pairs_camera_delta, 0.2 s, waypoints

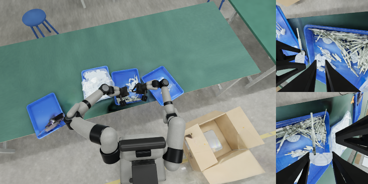R -29 -3 1261, -76 32 57, -65 -24 -73, 39. L -84 18 1244, 46 18 87, -86 31 40, 15. Camera 1284, -1 -39 -92

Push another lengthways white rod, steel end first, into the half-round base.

R: position x=+1 y=-2 z=+0 rotation rx=+0.1 ry=+0.8 rz=+0.5 grip=-39 | L: position x=-13 y=+3 z=+15 rotation rx=-3.7 ry=-4.5 rz=+2.3 grip=+2
